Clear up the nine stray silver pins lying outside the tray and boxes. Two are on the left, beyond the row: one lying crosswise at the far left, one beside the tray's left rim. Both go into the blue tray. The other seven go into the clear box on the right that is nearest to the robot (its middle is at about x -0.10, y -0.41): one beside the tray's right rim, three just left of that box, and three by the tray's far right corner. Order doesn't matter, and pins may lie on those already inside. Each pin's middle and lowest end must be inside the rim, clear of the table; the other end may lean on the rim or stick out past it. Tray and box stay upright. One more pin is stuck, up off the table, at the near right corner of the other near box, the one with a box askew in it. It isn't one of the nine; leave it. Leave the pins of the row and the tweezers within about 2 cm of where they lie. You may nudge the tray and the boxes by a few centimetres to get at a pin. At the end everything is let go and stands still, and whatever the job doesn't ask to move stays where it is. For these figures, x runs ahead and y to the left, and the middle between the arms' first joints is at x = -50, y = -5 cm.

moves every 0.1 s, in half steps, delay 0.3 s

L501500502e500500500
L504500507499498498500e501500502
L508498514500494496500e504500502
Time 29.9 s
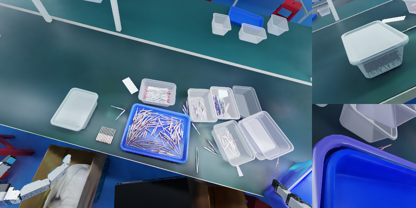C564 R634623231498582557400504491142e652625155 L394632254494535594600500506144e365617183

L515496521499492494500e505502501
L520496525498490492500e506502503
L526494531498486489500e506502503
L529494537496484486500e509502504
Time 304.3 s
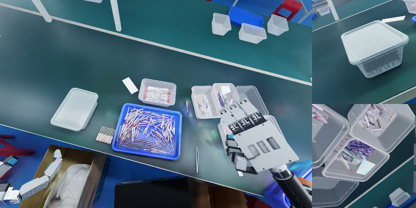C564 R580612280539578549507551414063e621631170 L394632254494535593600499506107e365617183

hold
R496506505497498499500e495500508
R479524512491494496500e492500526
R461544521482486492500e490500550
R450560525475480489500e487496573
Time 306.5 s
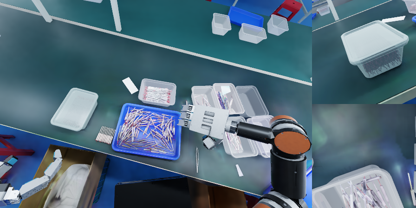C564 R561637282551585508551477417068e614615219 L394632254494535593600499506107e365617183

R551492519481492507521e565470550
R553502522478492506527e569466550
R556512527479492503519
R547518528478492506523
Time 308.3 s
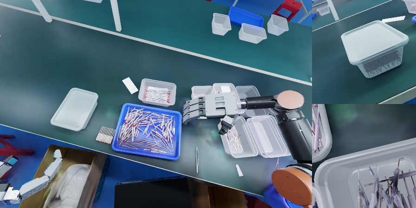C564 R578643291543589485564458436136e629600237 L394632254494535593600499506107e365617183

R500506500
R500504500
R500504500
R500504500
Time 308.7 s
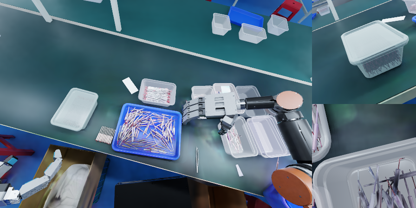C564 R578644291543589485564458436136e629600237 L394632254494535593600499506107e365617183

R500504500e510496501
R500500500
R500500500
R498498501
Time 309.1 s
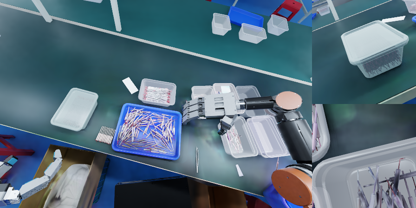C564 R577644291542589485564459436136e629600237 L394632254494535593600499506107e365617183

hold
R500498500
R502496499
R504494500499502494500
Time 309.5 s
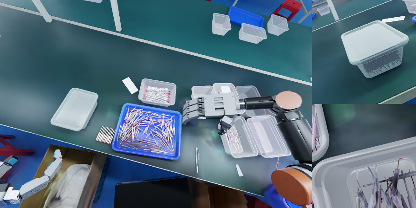C564 R577644291543589485564458436136e630599238 L394632254494535593600499506107e365617183

R507492500499504491500
R510490501499504491500
R509490499498504489500
R507490500498504489500
R505492501499504491500
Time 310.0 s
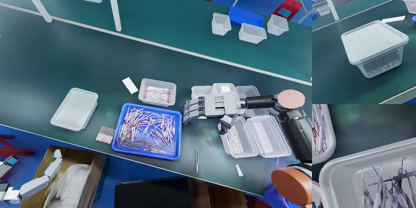C564 R579642291547587483560454435136e630598238 L394632254494535593600499506107e365617183

R501496502501500497500
R498498501502498503500
R496494500501498506500
R495490499501496506500
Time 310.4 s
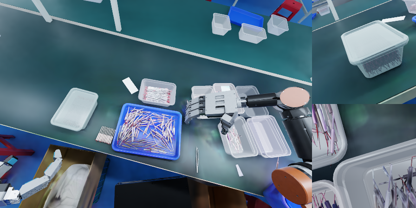C564 R580641291551584481556451434136e630597239 L394632254494535593600499506107e365617183

R497494499
hold
hold
hold
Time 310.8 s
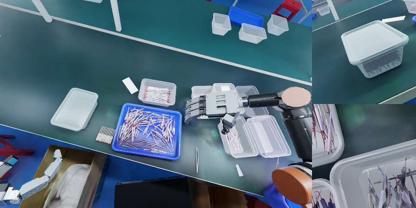C564 R579639291549586483559453434136e630597239 L394632254494535593600499506107e365617183

R489502513502508508490
R481504527505516516490
R479508531505516516487
R476512530506516515492
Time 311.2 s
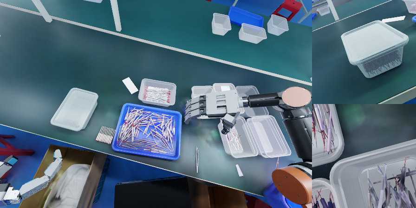C564 R578639292546587483559456432133e630598238 L394632254494535593600499506107e365617183

R476518530506516515488
R478522529506514515493
R487518517503508510500
R494516506500504504500
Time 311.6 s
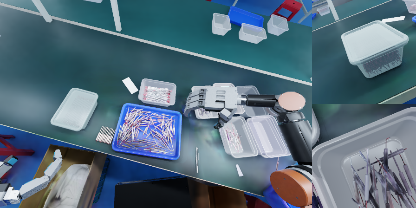C564 R573642301532593483554467422110e629602236 L394632254494535593600499506107e365617183

R498508501
hold
hold
hold
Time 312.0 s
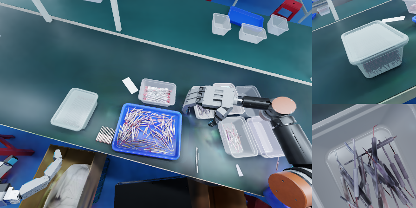C564 R572645302528594483553470420106e629604234 L394632254494535593600499506107e365617183

R500504500
R500508500
R500506500
R500504500
R500504500
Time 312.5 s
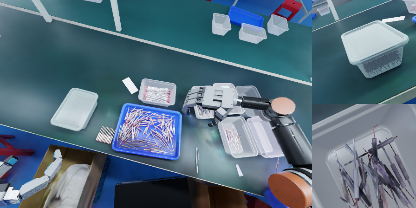C564 R572646302528594483553470420106e629604234 L394632254494535593600499506107e365617183

R501504497501498502500
R503504494501496502500
R507506491501494502500
R511506484500492504500
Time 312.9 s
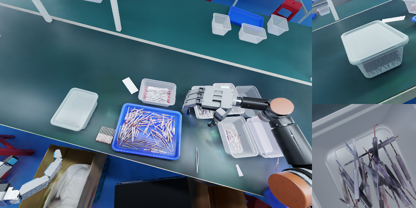C564 R572646302528595483553470421106e629604234 L394632254494535593600499506107e365617183

R513504478500490504500
R512502477499490503500
R508500474497492499500
R506500475
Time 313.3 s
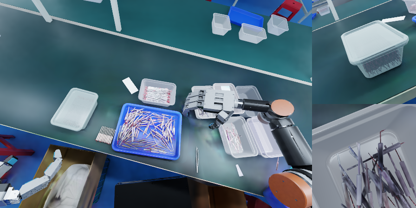C564 R574647299526595486559472424107e630606233 L394632254494535593600499506107e365617183

R507502477499496498500
R507504477499494498500e514508489
R504500479e514508489
R504504484501498497500
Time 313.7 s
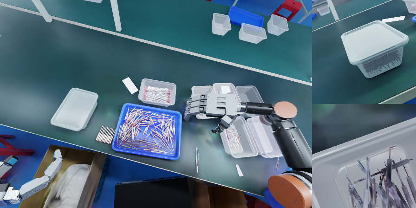C564 R575647293527595485562471427107e631608231 L394632254494535593600499506107e365617183

R504502484501496497500
R504500484
R504500486500496500500
R504502486
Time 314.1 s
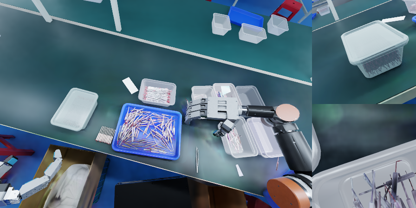C564 R576647289529595486564470429107e633610229 L394632254494535593600499506107e365617183

R505504488499496498500
R504504491
R502502492
R504502491500498500500
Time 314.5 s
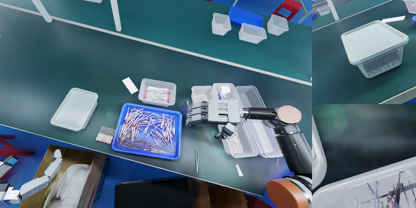C564 R577648286530595487566470431107e633611228 L394632254494535593600499506107e365617183

R504500491
R502500492499498498500
R502500492
R503500494500498500500
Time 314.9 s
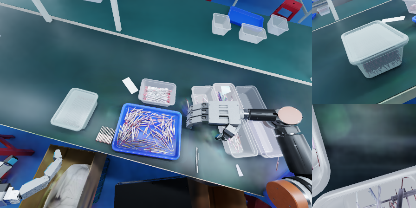C564 R577648285530594487566470432107e634611227 L394632254494535593600499506107e365617183

R501502495
R501500495500498500500
R501500495e510496501
R501500495e512498500
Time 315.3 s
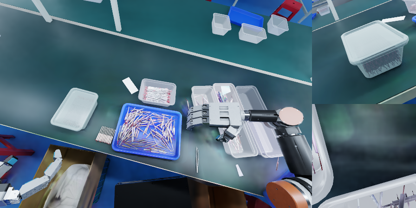C564 R578648283531594488567470433107e635612227 L394632254494535593600499506107e365617183

R504504495499498498500
R502504496
R501502495
R501502495
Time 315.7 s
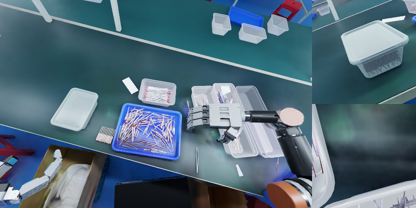C564 R578648283531594488568470433107e636612226 L394632254494535593600499506107e365617183

R501500495
R501500495499498498500
R501502495
R501500495
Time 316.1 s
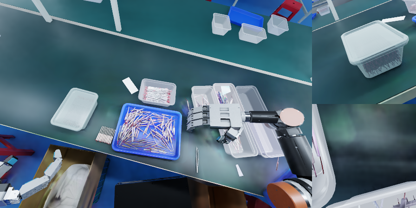C564 R578648282531594489568469434108e636612226 L394632254494535593600499506107e365617183

R502500496
hold
hold
hold
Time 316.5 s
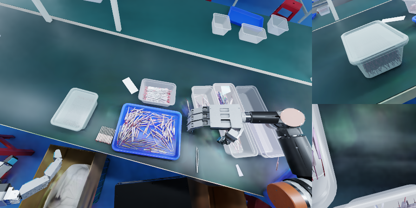C564 R579648281532594489569469434108e636612226 L394632254494535593600499506107e365617183

R500500500
hold
R500498500
hold
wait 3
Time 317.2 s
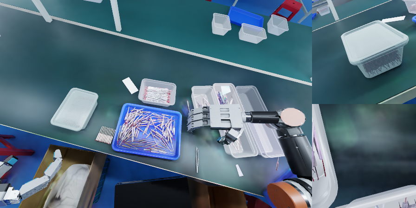C564 R579647281532594488568469434108e636612226 L394632254494535593600499506107e365617183

hold
R501492502
R499482503
R493480520501504502500
R487484538501510502500
R486490550502514503500
R485496558502514503500
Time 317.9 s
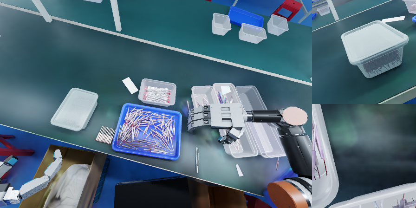C564 R578644284531594487567469433108e635610228 L394632254494535593600499506107e365617183

R487500557502512503500
R486502555502512503500
R483502542500514500500
R481502530500516496500
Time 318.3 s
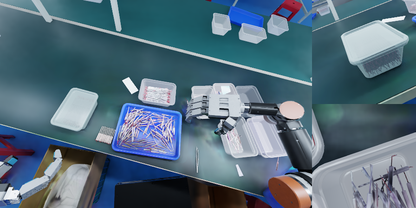C564 R575644296528595486560472426108e633606232 L394632254494535593600499506107e365617183

R487504517500510496500
R494506506
R497504502
hold
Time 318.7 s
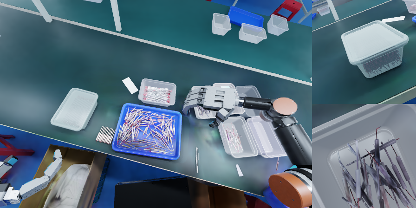C564 R572645302528595484553470421108e631603234 L394632254494535593600499506107e365617183

hold
hold
hold
R500502500
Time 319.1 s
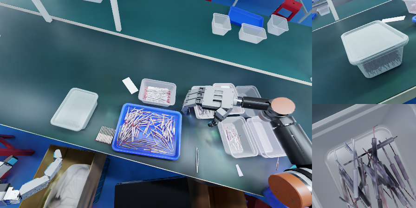C564 R572645302528595484553470421108e631603234 L394632254494535593600499506107e365617183

R500504500
R500504500
R500504500
R500504500
R500504500
R500504500
R500504500
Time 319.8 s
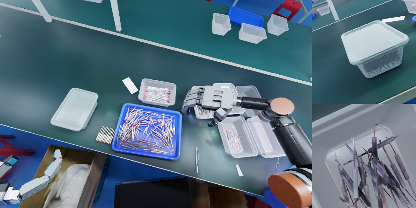C564 R572646302528595484553470421108e631603234 L394632254494535593600499506107e365617183

R500504500
R500504500
R500504500
R500504500
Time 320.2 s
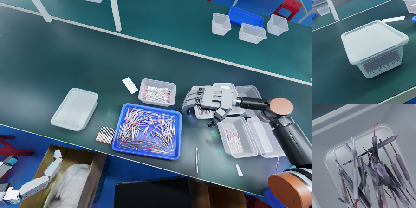C564 R572647302528595484553470421108e631603234 L394632254494535593600499506107e365617183

R502504499
R500500500
hold
hold
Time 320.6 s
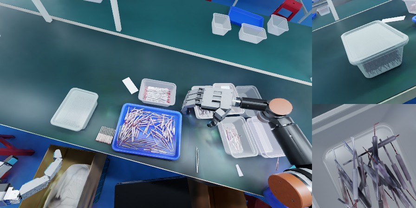C564 R572647302528595484553471421108e631603234 L394632254494535593600499506107e365617183

hold
R501500497
R502500496
R506502494501496502500
R508502490501494502500
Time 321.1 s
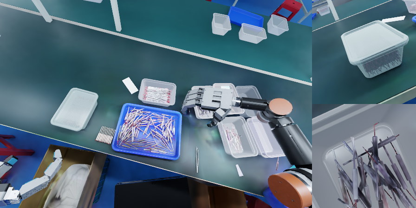C564 R572647302528595484553470421108e631604234 L394632254494535593600499506107e365617183

R511502484499492503500
R513504478500490504500
R511502475499492503500
R507500473497494499500
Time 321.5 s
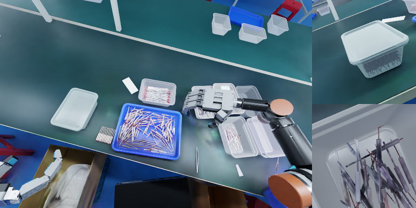C564 R573647300528595486557472423108e632605233 L394632254494535593600499506107e365617183

R508500474497494499500
R506500475499494498500
R505498476
R505500476499496498500
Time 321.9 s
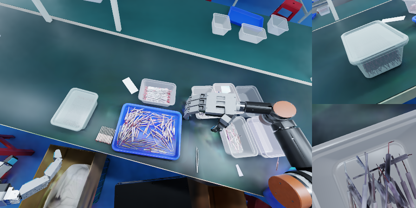C564 R575647295527595486562472427109e633607231 L394632254494535593600499506107e365617183

R505502481
R504500484499496498500
R504500484
R505500485499496498500
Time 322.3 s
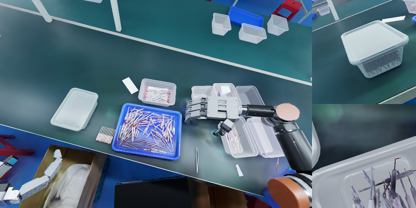C564 R576647290529595487564471429109e634609229 L394632254494535593600499506107e365617183

R504502486e512502497
R504500486500496500500
R505502488
R504500491
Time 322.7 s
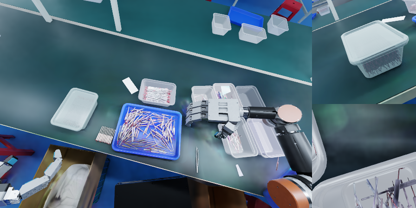C564 R577647287530595487565470430109e635610228 L394632254494535593600499506107e365617183

R504500491499498498500
R504502491
R502500492500498500500
R502500492
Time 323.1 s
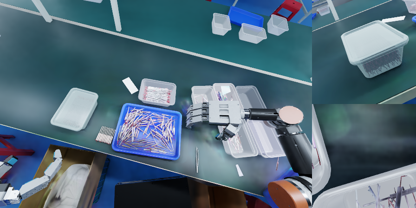C564 R577647285531594488566470432110e636610227 L394632254494535593600499506107e365617183

R502500492499498498500
R503500494
R501500495
R501500495500498500500
